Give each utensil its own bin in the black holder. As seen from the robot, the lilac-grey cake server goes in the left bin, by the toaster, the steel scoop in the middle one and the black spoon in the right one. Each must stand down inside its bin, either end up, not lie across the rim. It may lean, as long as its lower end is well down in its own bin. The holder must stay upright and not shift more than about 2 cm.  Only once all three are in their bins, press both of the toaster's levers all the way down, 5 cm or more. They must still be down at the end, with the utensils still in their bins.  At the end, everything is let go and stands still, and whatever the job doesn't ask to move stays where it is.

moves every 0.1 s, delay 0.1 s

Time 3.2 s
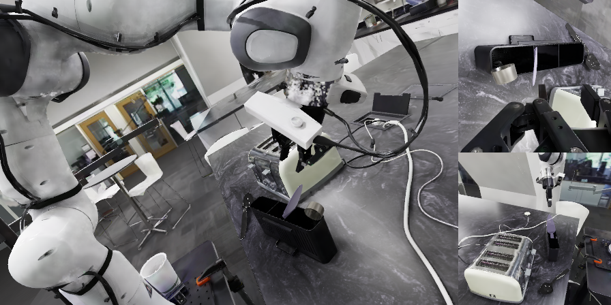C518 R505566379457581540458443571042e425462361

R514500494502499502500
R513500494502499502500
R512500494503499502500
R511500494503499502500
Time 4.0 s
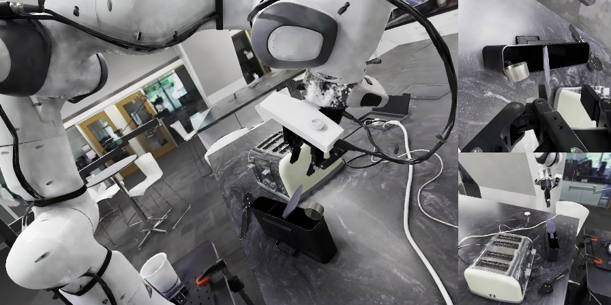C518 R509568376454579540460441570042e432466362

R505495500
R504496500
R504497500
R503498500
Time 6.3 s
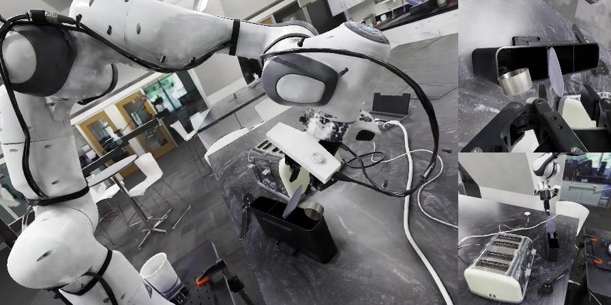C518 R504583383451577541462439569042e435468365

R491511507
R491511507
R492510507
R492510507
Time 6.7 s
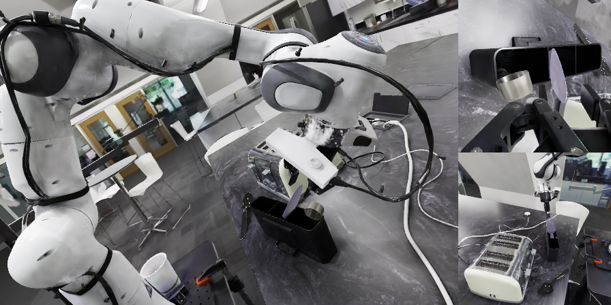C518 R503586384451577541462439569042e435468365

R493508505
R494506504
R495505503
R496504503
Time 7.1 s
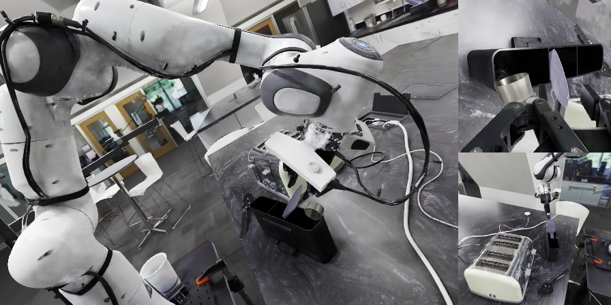C518 R502587385451577541462439569042e435468366

R496503503
R496501503
R496499502
R497497501
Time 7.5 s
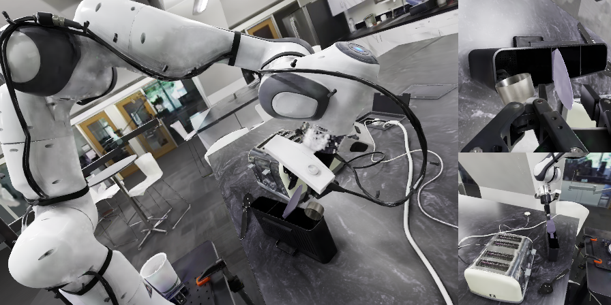C518 R501589386452578540461440570042e434468366

R498497500
R499498499
hold
hold
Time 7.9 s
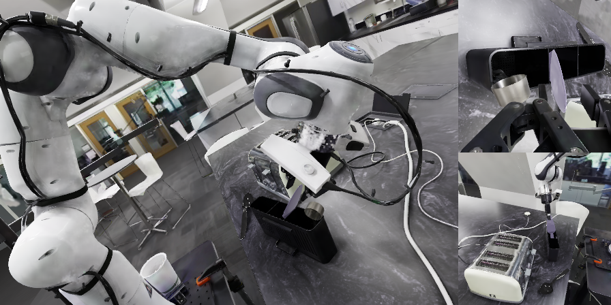C518 R500588386453579541461440570042e433467365

hold
hold
hold
hold
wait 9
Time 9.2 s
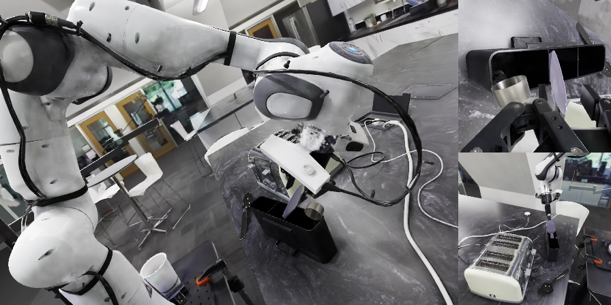C518 R500588386453578541461440570042e433467365

R502499500
R502499500499499500460
R502499500499499500460
R501499500499500500461
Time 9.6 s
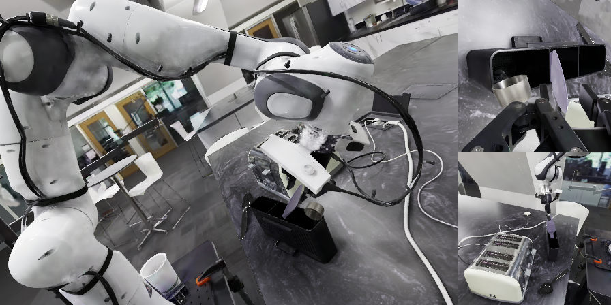C518 R501588386453579541461440570034e433467365

R499500500500500501471
R499500500500500501481
R499500500500500501491
hold
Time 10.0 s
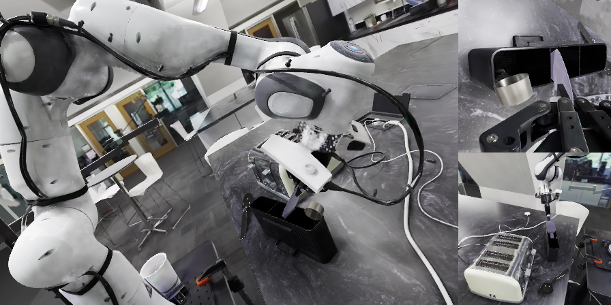C518 R501588386453579540460441570001e433467366

hold
R498499501
R498499501
R498499501
R498499501
hold
R499497500
R500494499
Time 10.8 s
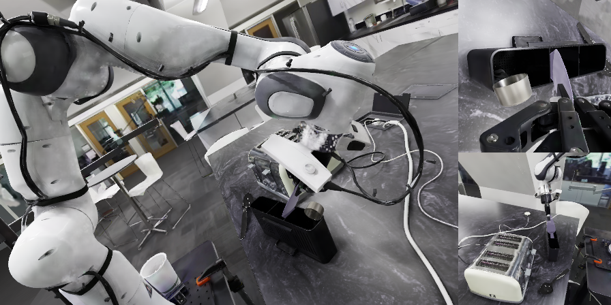C518 R501588386453578540461440570001e433467366

R502487498
R505480496
R507472497500497498500
R509466498500495497500
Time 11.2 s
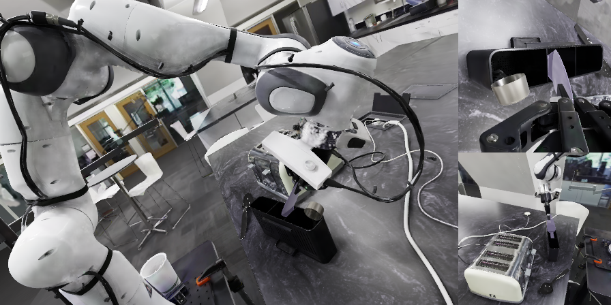C518 R501586386452578540461440570001e433467365

R509462504501489494500
R510461509502485493500
R509462514502479491500
R508464517503475490500
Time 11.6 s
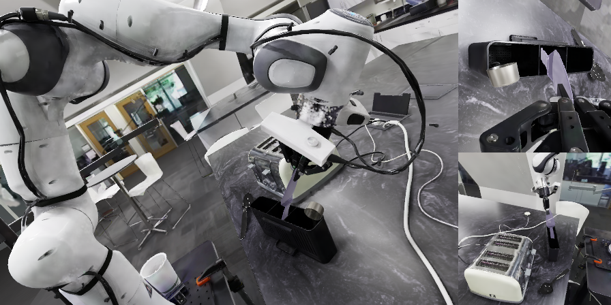C518 R504577386451580535452442566001e432466365

R505466518503473489500
R503466519504472489500
R499466518504472489500
R496466518504472489500
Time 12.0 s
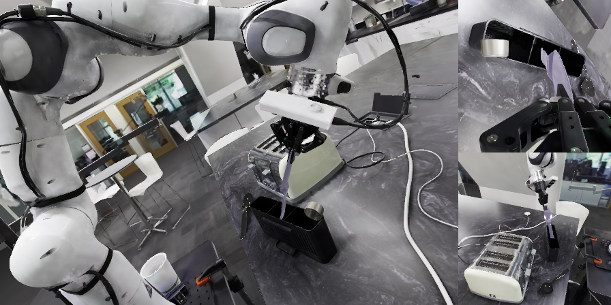C518 R506568392450584523433446550001e429465367

R493466517504472488500
R491466518504471488500
R488466517504471489500
R486467517504471489500
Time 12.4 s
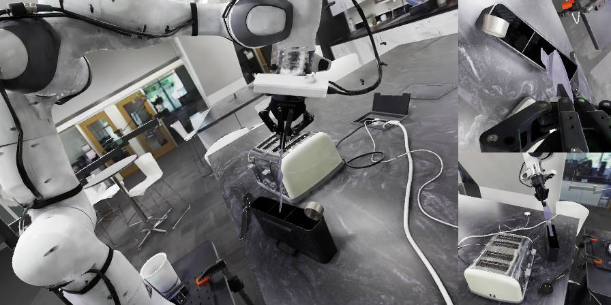C518 R505559397454588512417453529001e424462368

R482472518505471489500
R478476520505471490500
R472483522505471490500
R468489524505471489500
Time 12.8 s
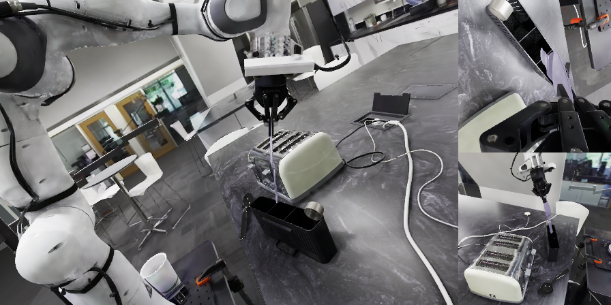C518 R501551403460592501408460504001e418459367

R465494525505471488500
R464497525505471488500
R472499517505478491500
R473499514505480491500
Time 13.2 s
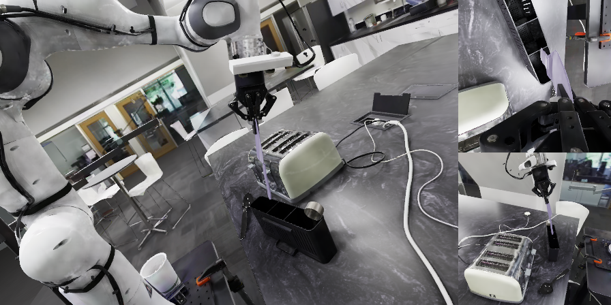C518 R493548411468595493408468480001e409456366

R476500511506481492500
R477500511505482492500
R481500509505486493500
R483500508505487494500
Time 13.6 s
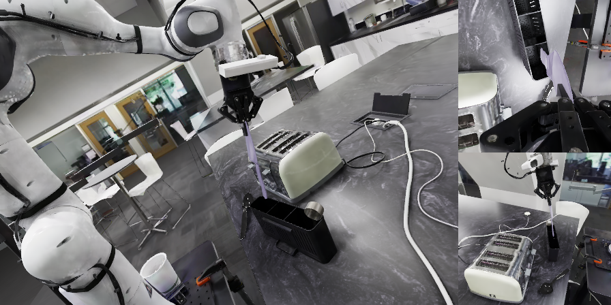C518 R487548415475596490410473465001e403454364

R485501507505488494500
R487501506504488495500
R487501506504489495500
R488501507504489495500
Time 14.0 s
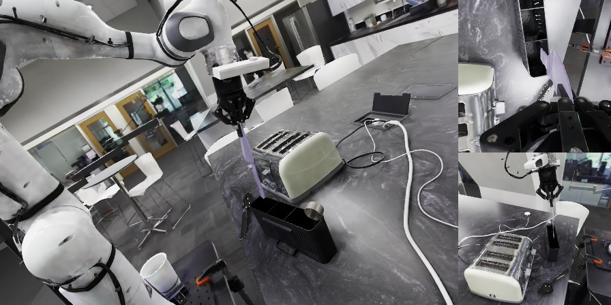C518 R484548417479597489413476457001e399453362

R488501507505490495500
R488501506505490495500
R490501505504491496500
R492500503504493496500
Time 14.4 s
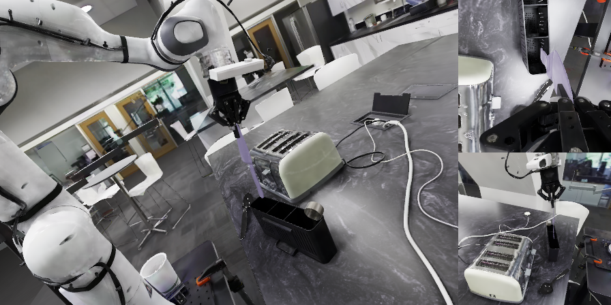C518 R481548418482598488416478451001e397452361

R494501502504495497500
R496501502504496497500
R497501501504496498500
R497501502504496498500
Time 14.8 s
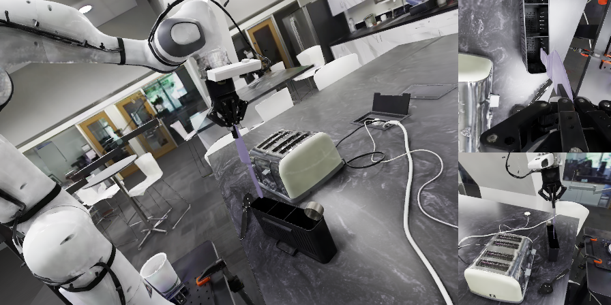C518 R480548418483598488417479449001e396452360

R496501501503497498500
R496500501502498499500
R498500500
R500500500
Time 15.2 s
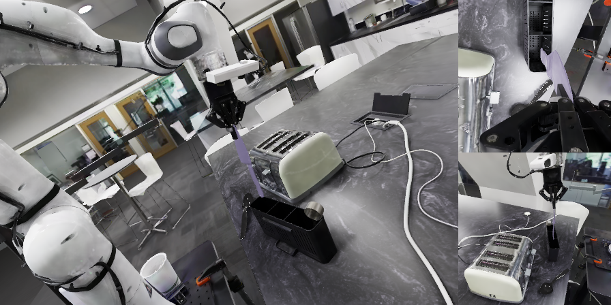C518 R479548419486598490418482446001e394452359

hold
hold
hold
R501500502
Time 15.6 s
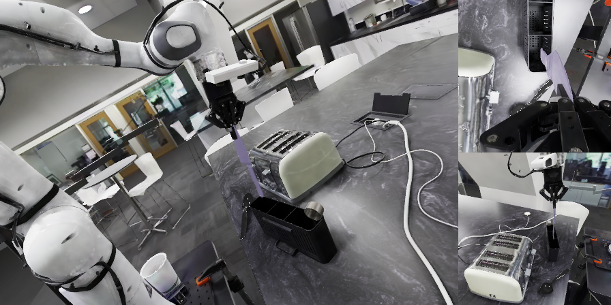C518 R479548418486598490418483445001e393452358

R501500502
R501500502
hold
hold
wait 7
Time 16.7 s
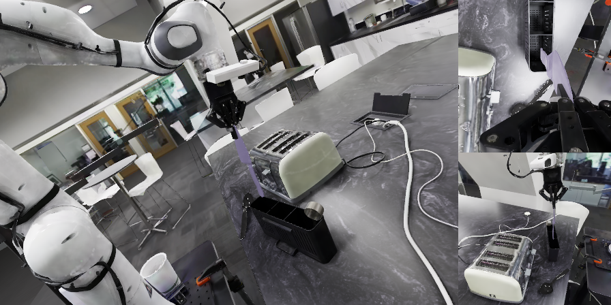C518 R480548419486598490418483445001e394452359

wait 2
R498500499
R498505499
R498509500
R498522501499500502500
R498534503498500503500
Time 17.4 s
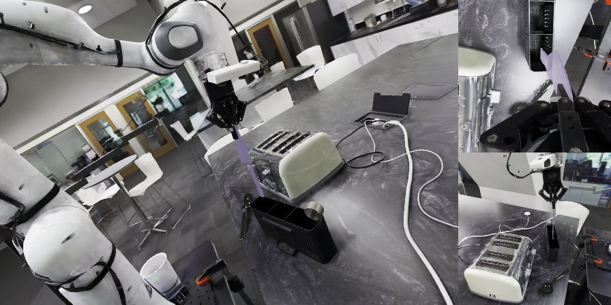C518 R480549419485598490418482446001e395452360

R499546504497500504500
R501553506497499504500
R501542505498499503500
R502539505498499503500
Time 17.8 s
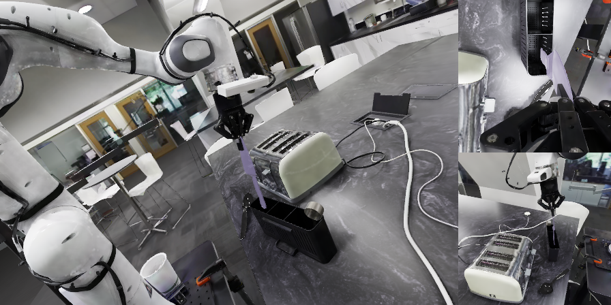C518 R479560420480597487419476446001e400453364

R503534505498499503500
R504525505
R505523506499499502500
R506521506
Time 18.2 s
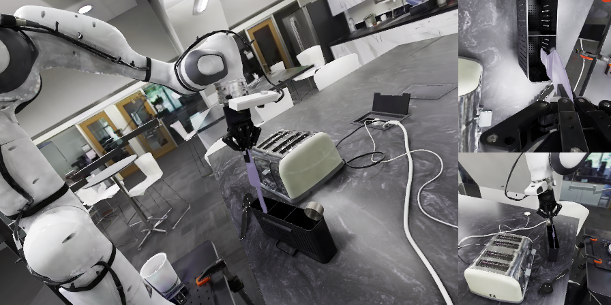C518 R479570420476596484420471447001e406455369

R507520506499499502500
R506515506
R506514505
R505512505
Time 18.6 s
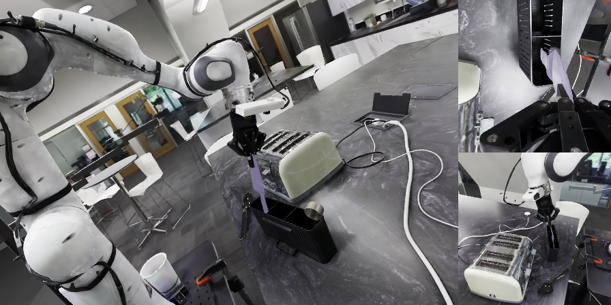C518 R480575421473595482421468448001e410457372

R504511504500499501500
R504511504
R504510504
R504509504
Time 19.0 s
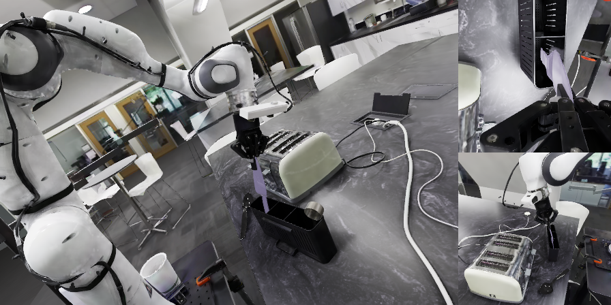C518 R481578421472594481421466449001e412458374

R504509504500499501500
R503507503
R503505503
R502503502
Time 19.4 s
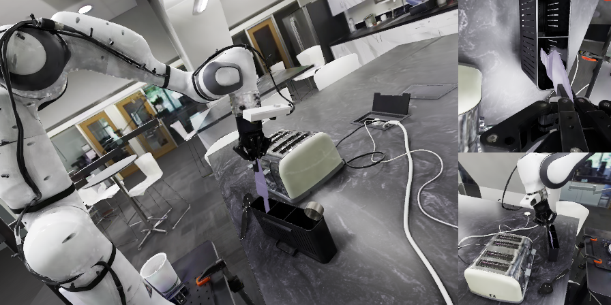C518 R481580422471594480421465449001e414459375

R501501502
hold
R501500501501499500540
R501499501501499500540
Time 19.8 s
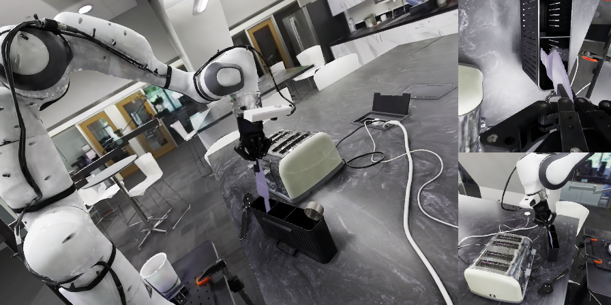C518 R482580422471594480422465449002e414459376

R501499501501499500540
R501500500501499500540
R500500499501500500540
R500500499501500500535
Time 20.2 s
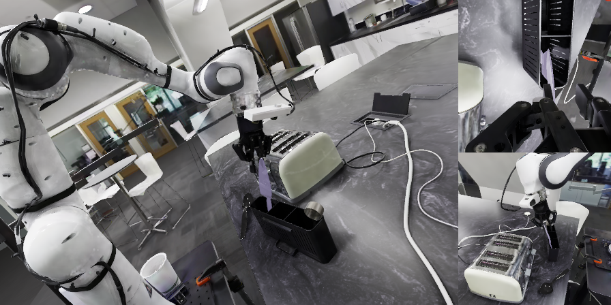C518 R482580423471594480422465448036e414459376

R500500499500500500526
R500500499500500499517
R500500499500500499507
hold
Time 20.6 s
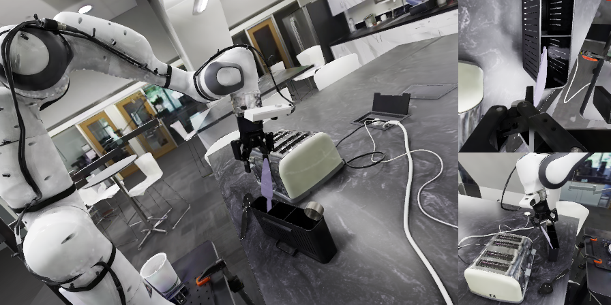C518 R482580423471594481422465448067e415459376

hold
R501497500
R502494500
R504484502500502499500
R507475503
R510468500500506498500
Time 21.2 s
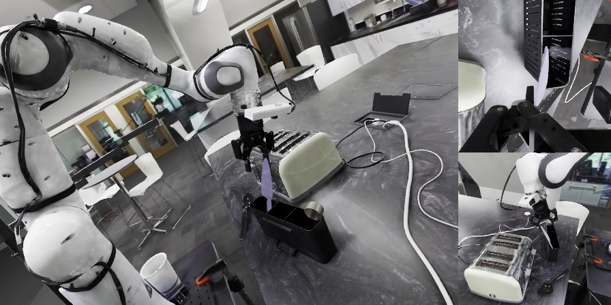C518 R483579423472594481422466448066e414459375

R510465496499510498500
R510471487498516497500
R510477479498521496500
R510486470498525495500
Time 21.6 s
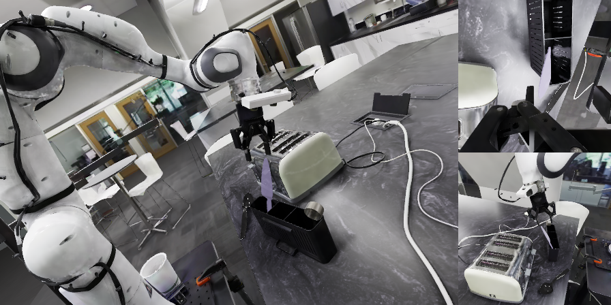C518 R488571422474595484416470454066e413458373

R509492465498527495500
R507496462499529494500
R507498462500529493500
R506499463500530492500
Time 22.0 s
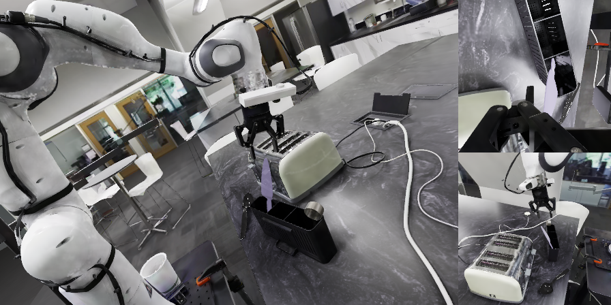C518 R493569413476596489406474477066e411457369

R506500464500530492500
R506501464500530492500
R506502465500529492500
R506505465500529492500
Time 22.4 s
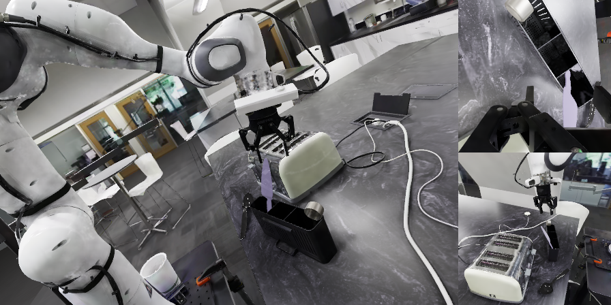C518 R498569402481598494402481504066e408455364

R506506465500529492500
R506510467499530492500
R505513468499530492500
R504517472499528492500
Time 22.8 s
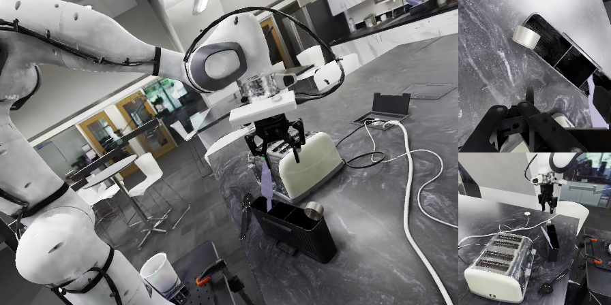C518 R502572392488599499406489532066e406454361

R502518476499524493500
R500517480499521494500
R498511486499514496500
R498509489499512497500
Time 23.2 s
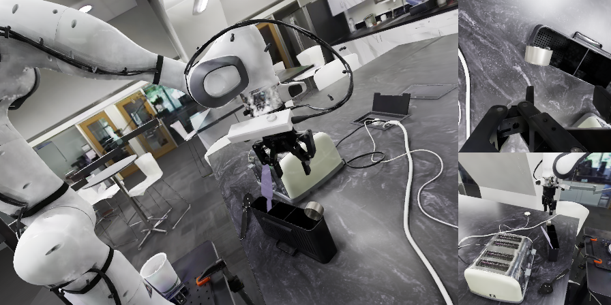C518 R504577385494600501415495553066e406454359

R499507490499510497500
R499507490499510497500
R499508490498509497500
R499508490498509498500
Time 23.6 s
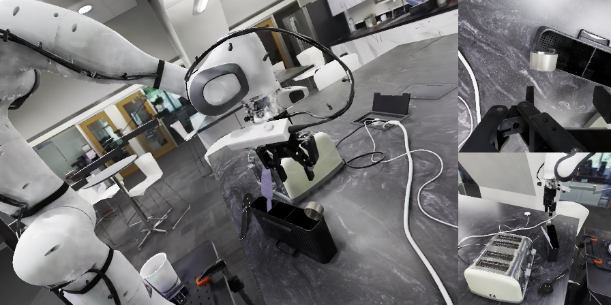C518 R505580383497600501420497560066e406454359

R499508490498509498500
R500508490498508498500
R500507491498506498500
R499505493498504499500
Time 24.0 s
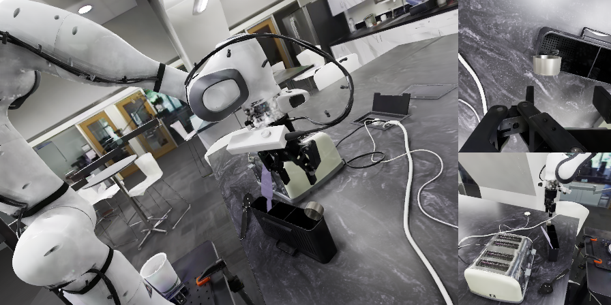C518 R505581381499600502425498566066e406454359

R499504494498503499500
R499503495
R499503495
R499503495
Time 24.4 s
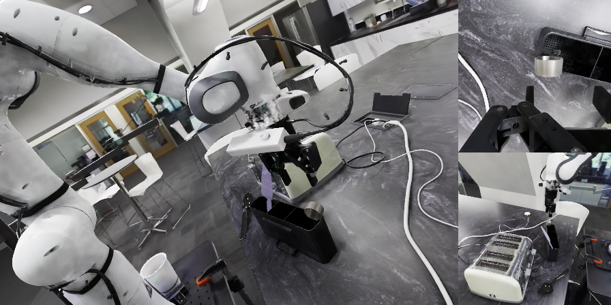C518 R505582381500600501426499567066e406454359

R498502496
R499502499
hold
R499500502
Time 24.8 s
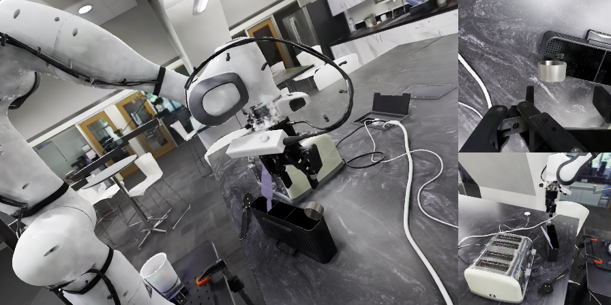C518 R505582379500600500427500568066e406454358

hold
hold
hold
hold
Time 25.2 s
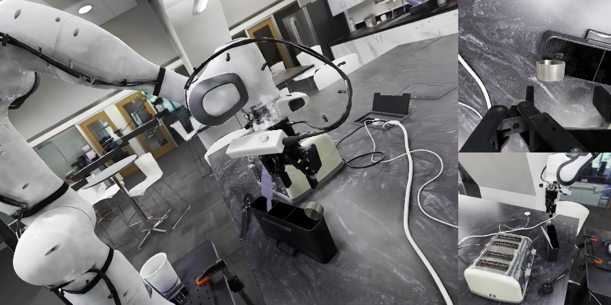C518 R505583380500600500427500568066e406454359

hold
R501502500
R501505499
R502513499500499500500
R502520498
R503529497500498501500
R504535497
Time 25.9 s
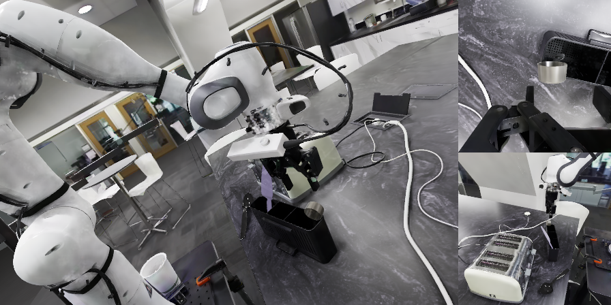C518 R505585379501600500427501569066e407454359

R504529498
R504527500
R504524501
R504522501502498501500
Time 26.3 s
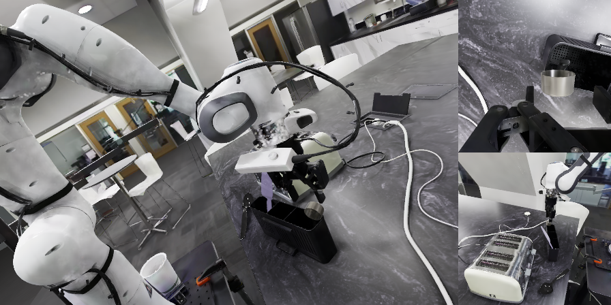C518 R505593378500600498427502568066e412456362

R503518501502498501500
R502516501
R502514502
R502513502
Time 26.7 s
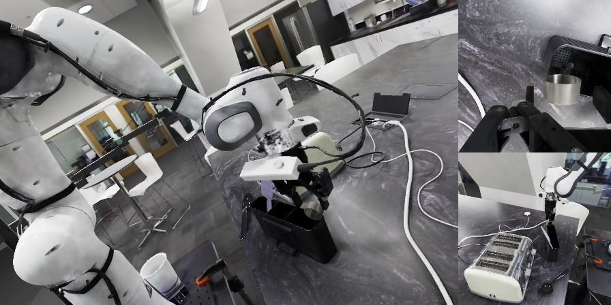C518 R505598378500600498426501568066e416457363

R502513502
R502511503
R502510503
R502510503
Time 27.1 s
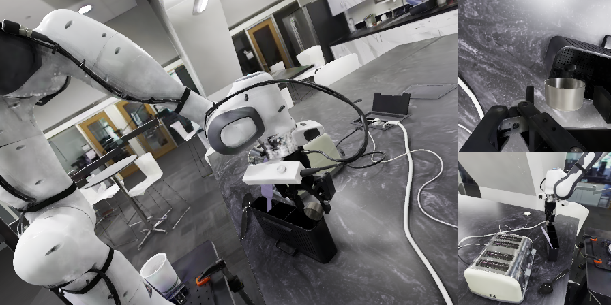C518 R506600378500600498426501568066e417458364

R502508503
R502507504
R502505504
R502504504
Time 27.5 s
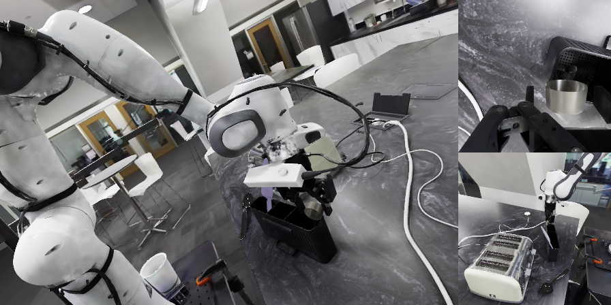C518 R506602378500600498426501568066e418459365

R502504504
R502504504
R502503502
R502502501
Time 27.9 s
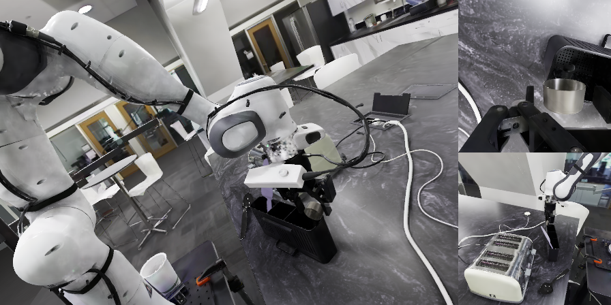C518 R505602379500600499426500567066e419459365

R503501500
R503500500
hold
hold
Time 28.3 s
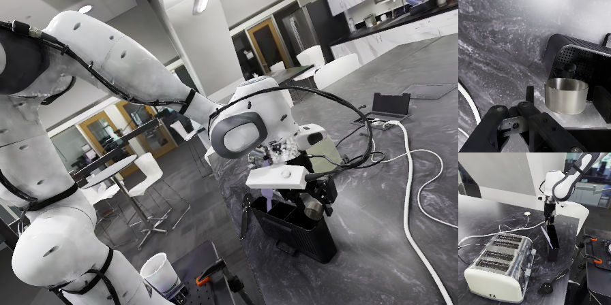C518 R506603379500600500426500567066e419459365

hold
R499500500500500500460
R499500500500500500460
R499500500500500500460
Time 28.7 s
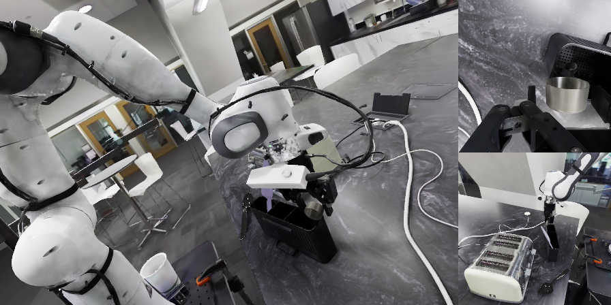C518 R506603379500600500426500567058e420459365

R499500500500500500460
R499500500500500500460
R498500500500500500460
R498500500500500500460
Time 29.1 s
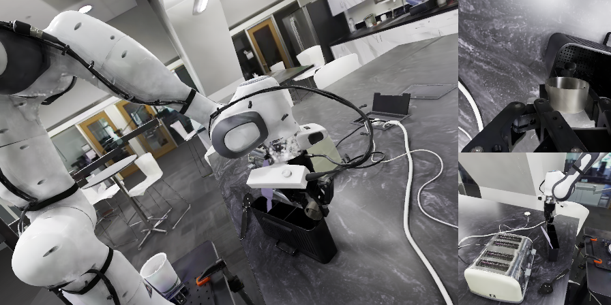C518 R506603379500600500426500567040e420459365

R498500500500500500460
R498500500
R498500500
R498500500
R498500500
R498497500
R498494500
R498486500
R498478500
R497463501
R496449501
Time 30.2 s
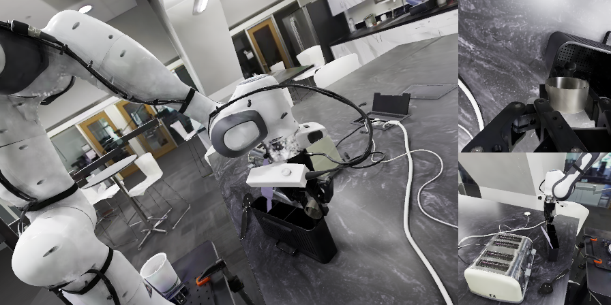C518 R507601379500600500425500567040e418459364

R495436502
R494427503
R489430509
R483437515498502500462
